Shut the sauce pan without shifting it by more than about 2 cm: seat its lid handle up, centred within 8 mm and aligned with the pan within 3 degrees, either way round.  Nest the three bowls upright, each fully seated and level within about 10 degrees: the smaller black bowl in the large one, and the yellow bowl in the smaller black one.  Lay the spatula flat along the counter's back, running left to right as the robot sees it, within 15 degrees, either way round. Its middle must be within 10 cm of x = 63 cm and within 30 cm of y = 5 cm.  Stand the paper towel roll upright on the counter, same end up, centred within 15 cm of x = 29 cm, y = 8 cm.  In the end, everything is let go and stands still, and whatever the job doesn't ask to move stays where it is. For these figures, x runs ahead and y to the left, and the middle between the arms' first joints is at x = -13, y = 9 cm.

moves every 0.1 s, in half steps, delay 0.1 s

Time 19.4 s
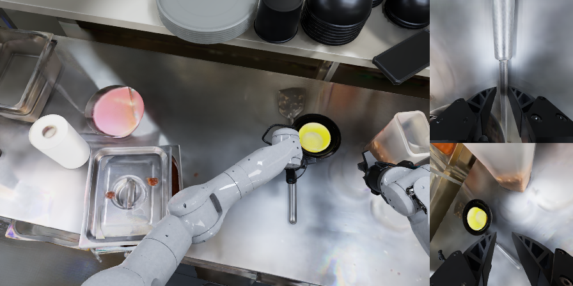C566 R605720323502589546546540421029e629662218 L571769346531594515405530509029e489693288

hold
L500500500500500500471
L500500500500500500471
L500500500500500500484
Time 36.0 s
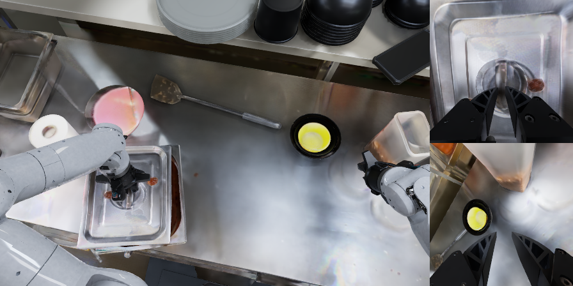C566 R605720323502589546546540421029e629662218 L436743314500599486400499495021e406622275

L501496504
L501496504
L501498504
L500498502
hold
L520500501502496498490e496506499
L552504496503486491490e490518502
L559508490500484490490e488522502
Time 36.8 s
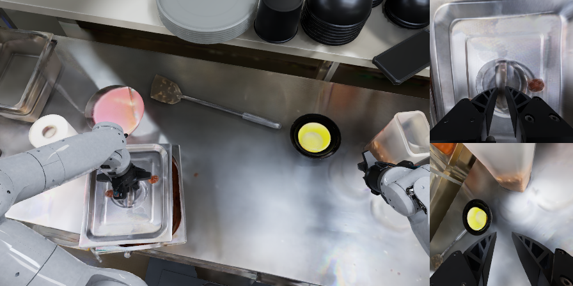C566 R605720323502589546546540421029e629662218 L441742316503599488400502490021e405622275

L532508487497492494490e494514503
L507506493
L499504494
L499504496
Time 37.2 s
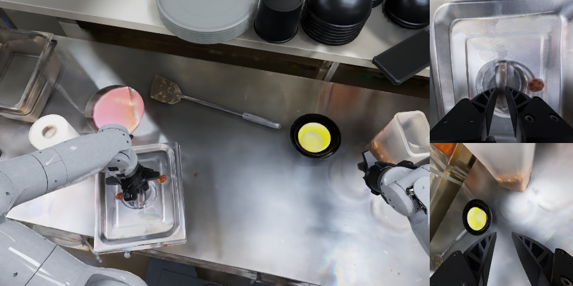C566 R605720323502589546546540421029e629662218 L444742314506599488401504487021e404624275

L501504496
L501504496
L499504496
L500502498
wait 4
L500510500e501506504
L502528500e500516512
L502534500e500520514
